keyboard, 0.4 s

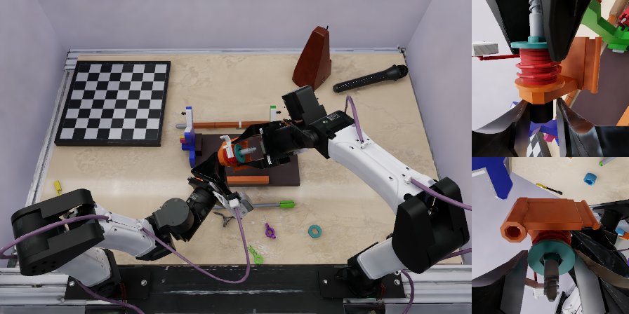R 5 762 423, -71 69 13, 25 42 -87, 48. L -48 788 415, 55 -6 83, 48 84 -25, 25. Camera 957, -1 88 48, 100 1 0

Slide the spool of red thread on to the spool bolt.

R> a2 r1 s3 z21 L> d1 s1 x12
